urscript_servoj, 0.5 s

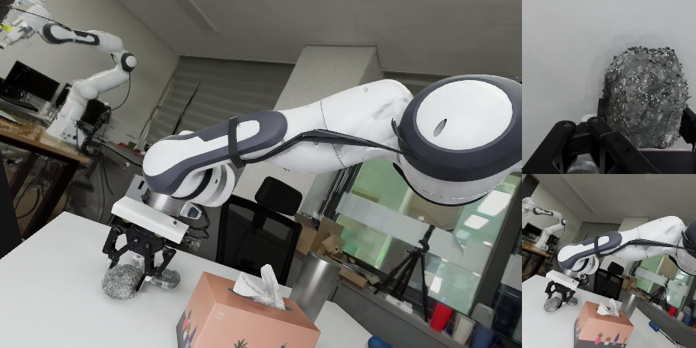R joints 36 75 -2 -52 3 128 47, 636 445 21, 2 -1 -100, 23 97 0, 61. Camera 41 470 308, 95 -31 8, -31 -84 44
servoj([0.6310, 1.3044, -0.0289, -0.9086, 0.0485, 2.2412, 0.8248])
rq_move(70)

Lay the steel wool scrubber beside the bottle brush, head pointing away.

servoj([0.6373, 1.1381, -0.0364, -1.0599, 0.0542, 2.2202, 0.8605])
rq_move(193)
